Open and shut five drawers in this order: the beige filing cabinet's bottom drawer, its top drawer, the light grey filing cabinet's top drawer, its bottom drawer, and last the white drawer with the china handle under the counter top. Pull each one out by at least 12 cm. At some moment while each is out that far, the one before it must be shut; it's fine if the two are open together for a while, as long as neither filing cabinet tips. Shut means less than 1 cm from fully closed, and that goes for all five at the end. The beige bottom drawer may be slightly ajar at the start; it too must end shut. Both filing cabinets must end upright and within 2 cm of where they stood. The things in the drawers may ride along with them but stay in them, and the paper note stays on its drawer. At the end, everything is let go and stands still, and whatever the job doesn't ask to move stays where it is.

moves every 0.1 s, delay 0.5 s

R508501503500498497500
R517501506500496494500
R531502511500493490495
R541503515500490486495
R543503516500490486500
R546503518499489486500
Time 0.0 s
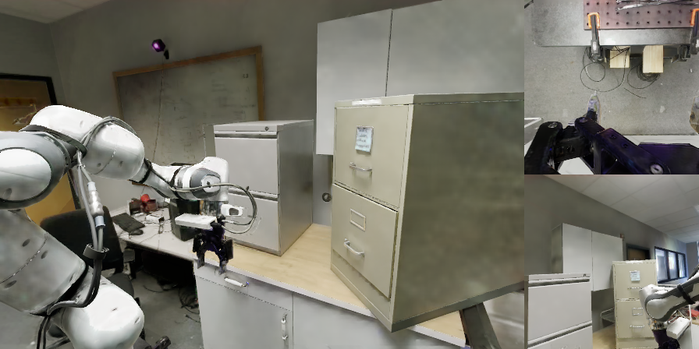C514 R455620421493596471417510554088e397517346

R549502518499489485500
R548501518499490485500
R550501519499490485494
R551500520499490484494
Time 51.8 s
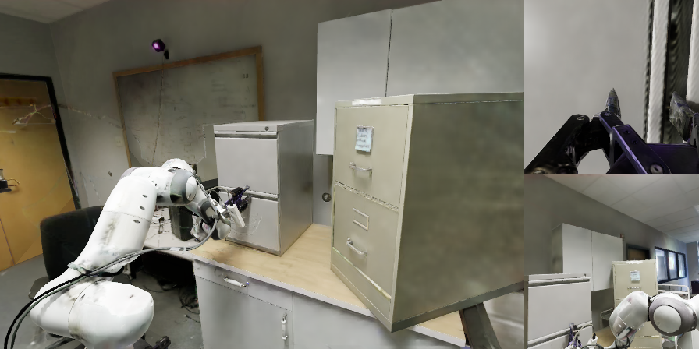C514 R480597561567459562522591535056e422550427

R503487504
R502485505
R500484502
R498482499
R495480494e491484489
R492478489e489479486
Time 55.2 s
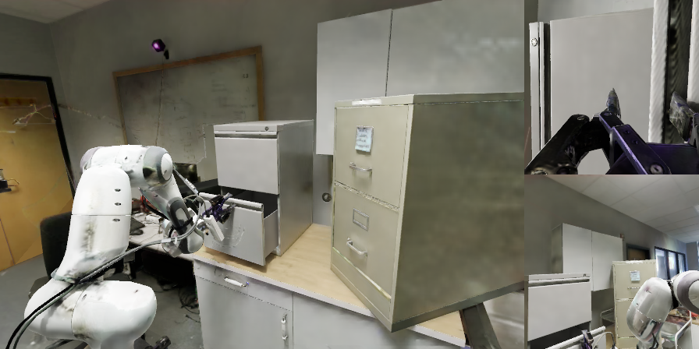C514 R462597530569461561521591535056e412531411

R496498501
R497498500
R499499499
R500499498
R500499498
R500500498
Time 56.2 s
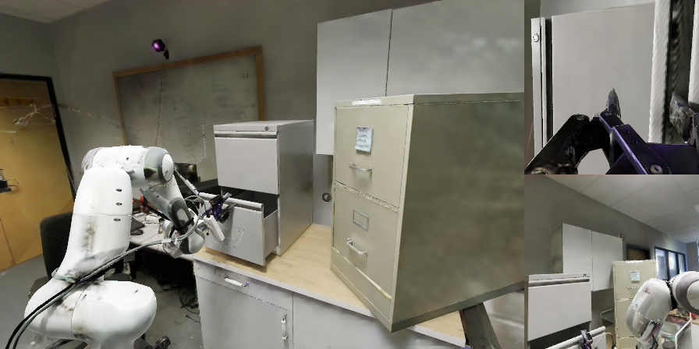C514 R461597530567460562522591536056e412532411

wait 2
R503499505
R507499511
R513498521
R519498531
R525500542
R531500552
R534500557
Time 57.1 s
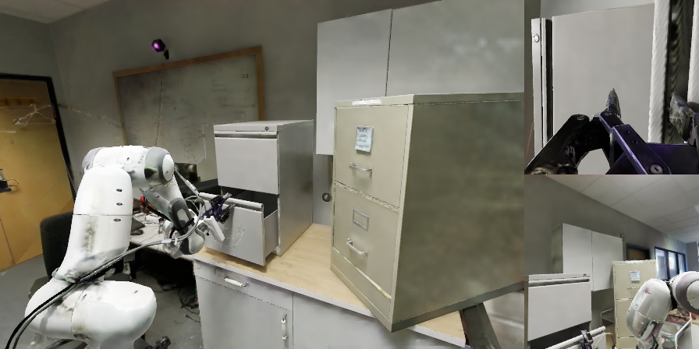C514 R462597530567459562522591535056e413532411

R535500559
R528500548
R525500544
R523500541
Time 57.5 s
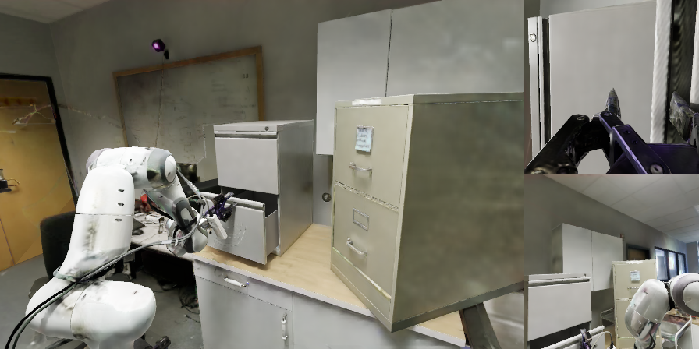C514 R465596535567459563521591536056e414534414

R521501538
R519501536
R518501533
R516501530
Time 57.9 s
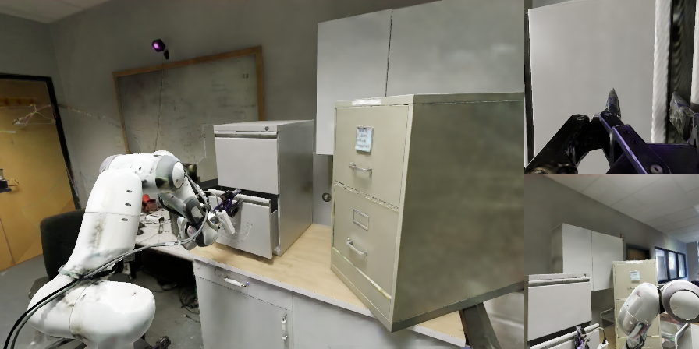C514 R472596546567459562521590537056e417539419

R513501526e498517514
R512501524e497516513
R511501523
R509501523
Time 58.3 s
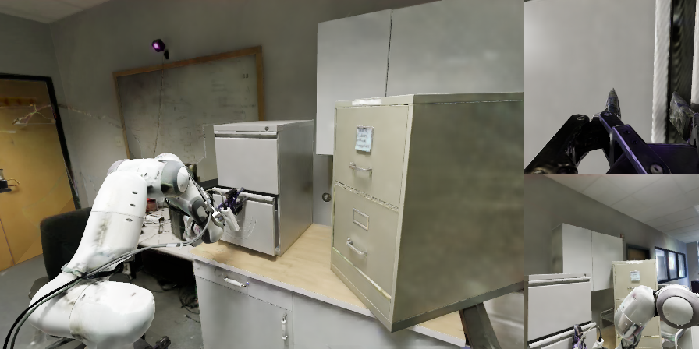C514 R476596552567459562521590537056e419543422

R508501522
R508501521
R506501519
R505501517
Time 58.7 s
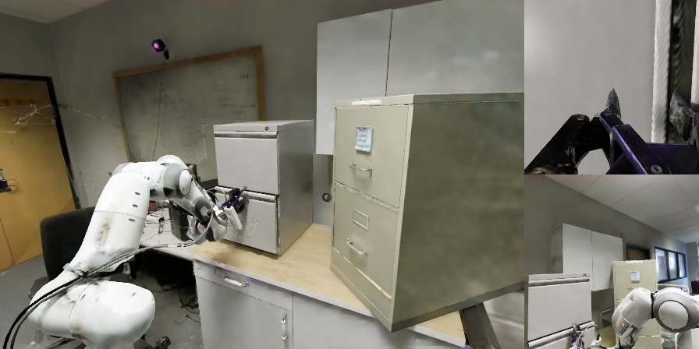C514 R478596556567459562521590537056e419545424

R504501515
R503501514
R502500513
R501500510
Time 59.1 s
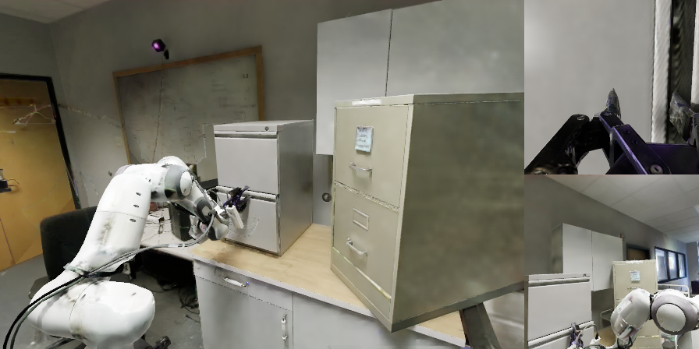C514 R480596558567459562521590537056e419547425

R499500506
R498500503
R498499500
R499499499
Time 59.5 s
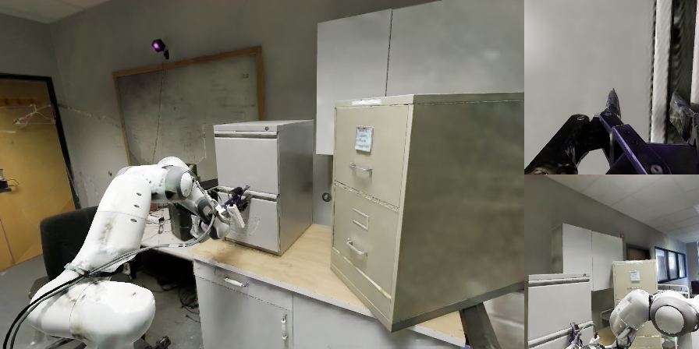C514 R481596560567459563522591536056e419548426

R500498498
R501498497
R501498497
R501498497
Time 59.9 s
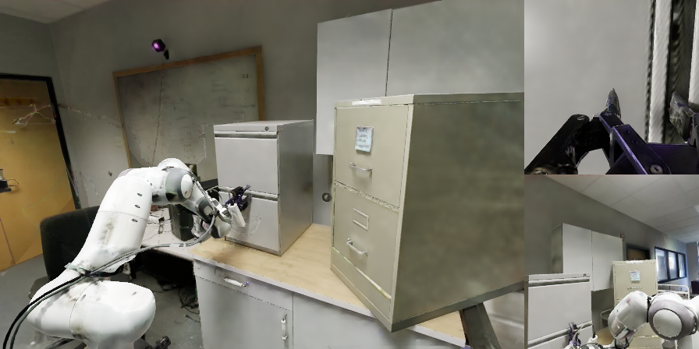C514 R481597562567460563522591535056e419550427

R501498497
R501498497
R501498497
R498500493
R495502488
R489505479
R483507471
R476509460
R471510453
R470509451
R470512450499499502500
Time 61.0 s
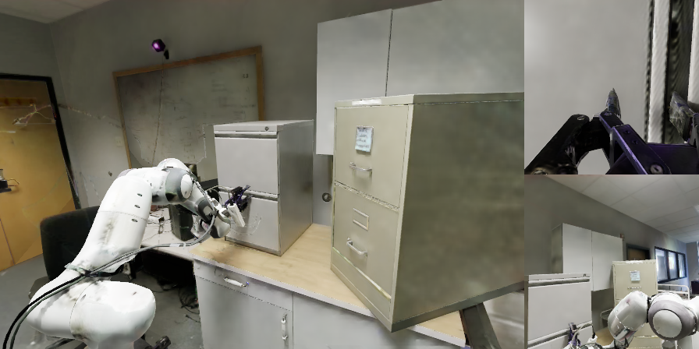C514 R481597562567460562522591535056e418549427

R470516449498499503500
R472517451498499503500
R473522454496499503500
R474527457495499504500
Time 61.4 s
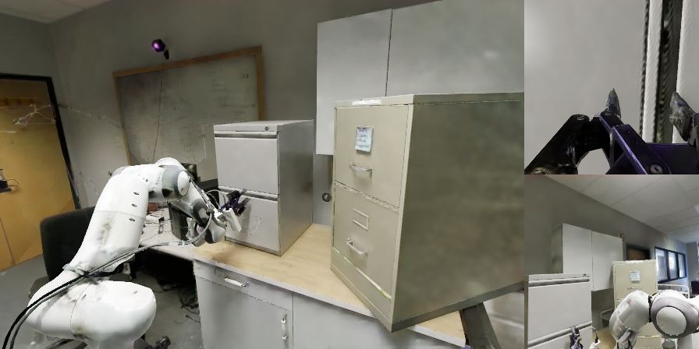C514 R475601553567460562523591534056e416546425

R476528460495499504500
R478532464495499505500
R480535468494499505500
R482535472494499505500
